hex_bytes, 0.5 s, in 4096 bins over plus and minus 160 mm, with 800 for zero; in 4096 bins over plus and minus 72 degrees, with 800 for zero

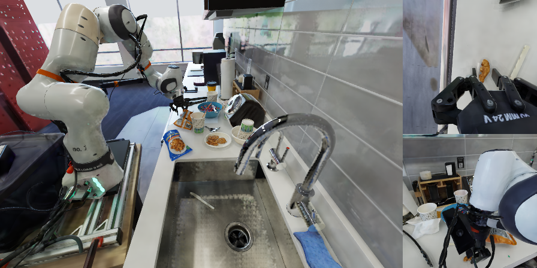R -173 527 1073, -1 98 21, 100 -1 9, 39. Camera 715, -2 55 83, 100 4 0

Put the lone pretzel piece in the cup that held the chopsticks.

7FD80480A8008008008CD
